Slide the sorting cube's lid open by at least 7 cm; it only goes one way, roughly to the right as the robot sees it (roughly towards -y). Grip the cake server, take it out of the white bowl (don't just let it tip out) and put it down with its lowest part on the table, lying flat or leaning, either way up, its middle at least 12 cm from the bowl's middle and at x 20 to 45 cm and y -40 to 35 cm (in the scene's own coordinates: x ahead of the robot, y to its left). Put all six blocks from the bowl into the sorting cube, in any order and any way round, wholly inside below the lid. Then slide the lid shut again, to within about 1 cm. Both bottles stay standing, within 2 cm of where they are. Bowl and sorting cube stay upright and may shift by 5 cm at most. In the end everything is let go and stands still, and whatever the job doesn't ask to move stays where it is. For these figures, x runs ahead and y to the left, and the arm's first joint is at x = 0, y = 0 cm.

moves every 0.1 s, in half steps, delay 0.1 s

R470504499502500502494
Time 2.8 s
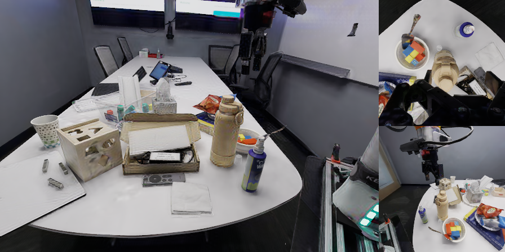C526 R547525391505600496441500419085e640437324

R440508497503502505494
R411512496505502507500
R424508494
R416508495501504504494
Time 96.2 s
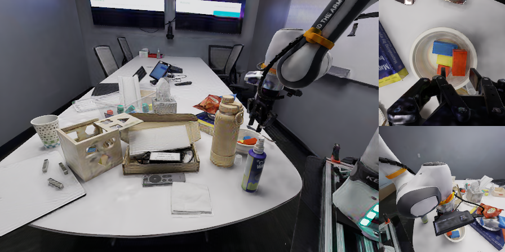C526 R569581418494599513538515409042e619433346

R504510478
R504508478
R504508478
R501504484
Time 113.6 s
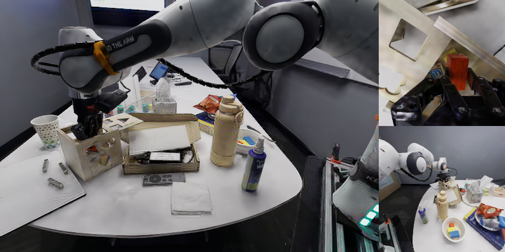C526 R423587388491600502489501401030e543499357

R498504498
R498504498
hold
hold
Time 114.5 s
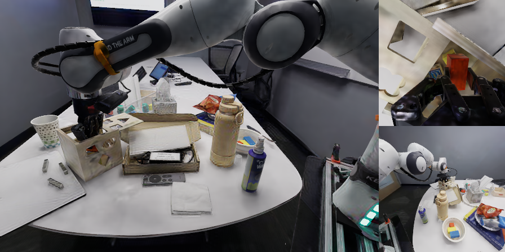C526 R423588388491600502489501401033e543498357

hold
hold
hold
hold
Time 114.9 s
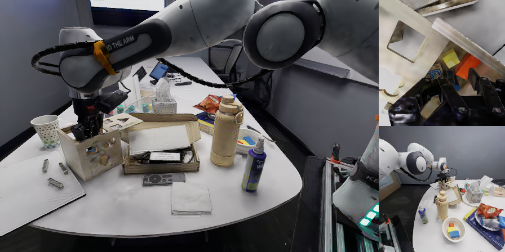C526 R423588388491600502489501401038e543498357

hold
hold
hold
R508464499
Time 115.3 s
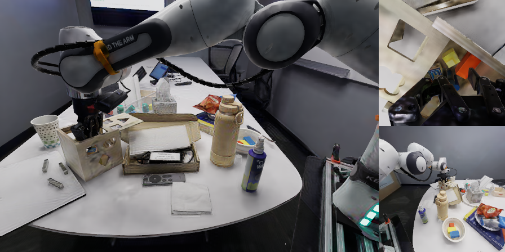C526 R422587388491600502489501401038e543498357

R516428499
R525394498
R535370498
R559358501
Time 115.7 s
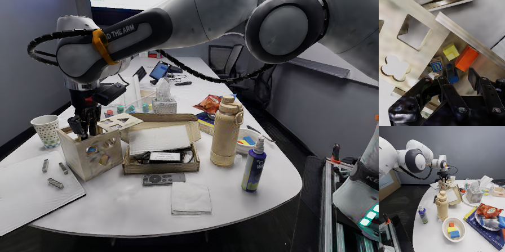C526 R421579388489599502490501401038e544494357

R577356504499500494500
R600364510497500493500
R619374514497500493500
R643392518497500493500
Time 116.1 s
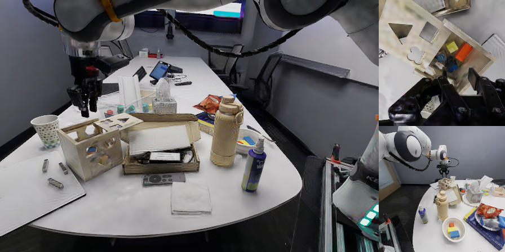C526 R426557391488599503490501401038e549480357

R659408519497498493500
R633444506497498493500
R624466502497494495500
R616484499496492497500
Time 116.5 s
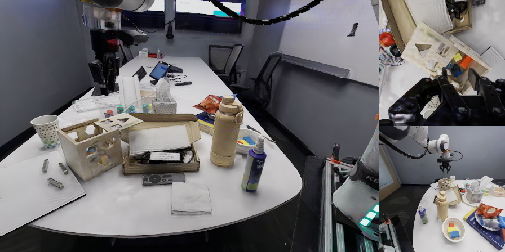C526 R441543397491600502490502401038e560463357

R617490503498490500500
R595494501498492502500
R599492502498492502500
R603492503497492504500
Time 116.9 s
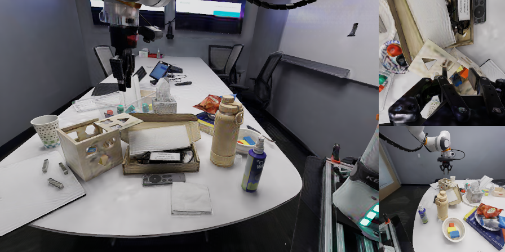C526 R453541400492600501494501400038e569454356

R612494508497492504500
R593494503497494504500
R597494502499494504505
R599494502499494504505
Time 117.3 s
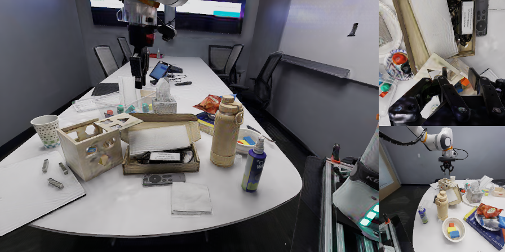C526 R465539404492600500497500400038e577447355

R609494504499492504500
R591496500499494504500
R595494501499494504500
R597496502499492504500
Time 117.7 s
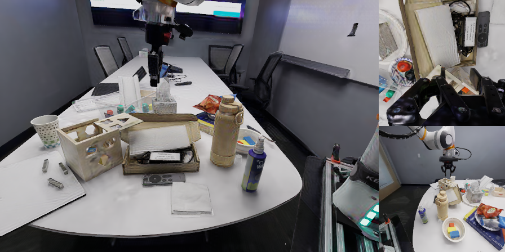C526 R476538407491600500500500400043e585443354

R607496505499492504500
R587498500499494504500
R591496500499494504500
R593496501499492504500
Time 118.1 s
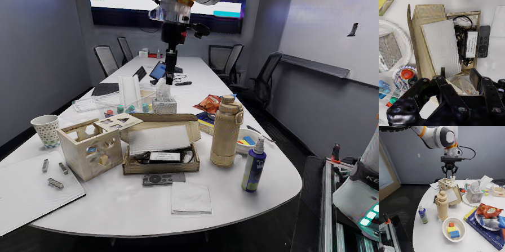C526 R487537411491600499503500400043e593439353

R603496505499492504500
R586498499499494504500
R587496500499494506500
R591498500499492506500
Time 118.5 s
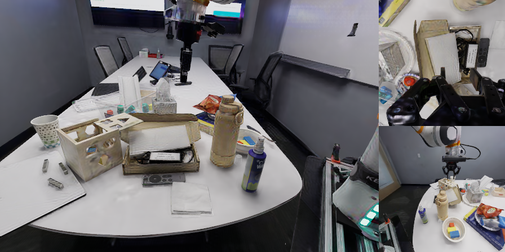C526 R499536415491600498506499400043e600437351

R601498504499492504500
R583500501501494504500
R586498499501494504500
R589498500501492504500
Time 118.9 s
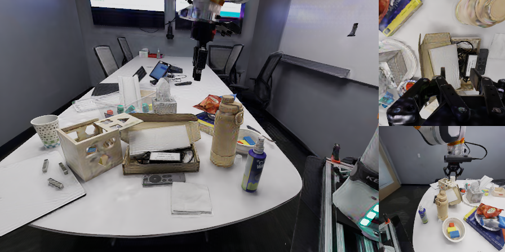C526 R510535418491600498509498400043e607435349

R599498504501492504500
R583500501501494504500
R587500502501494504506
R591500500502492502506
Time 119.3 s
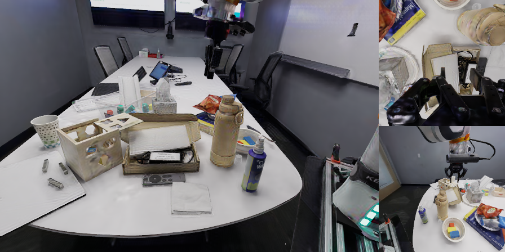C526 R521534422489599497512498401044e614434347

R601502504500490502500
R584504499500492502500
R588510498500490500500
R592516497500488500500
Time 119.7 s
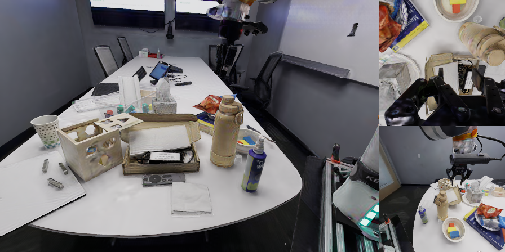C526 R532533426488599496515498401049e620433344

R602522498500486500500
R585520493500490498500
R581534490502490498500
R577550488502492498500
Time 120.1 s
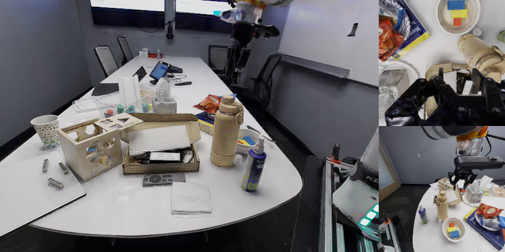C526 R543535429487599495520498402049e624433343

R581564488502490498500
R565554490502492500500
R554564485504494501500
R544576484504494501500
